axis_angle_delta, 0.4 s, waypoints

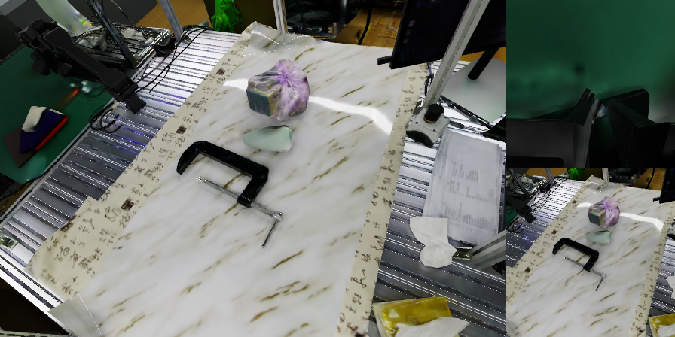R 595 101 -11, 42 5 -90, 87 24 42, 15. Camera -968 161 686, 48 -28 -83, -71 -68 -18

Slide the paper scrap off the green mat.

position: 0.3 0.0 0.3; rotation: -0.89 -0.44 0.14 3.8; gripper: 0.1
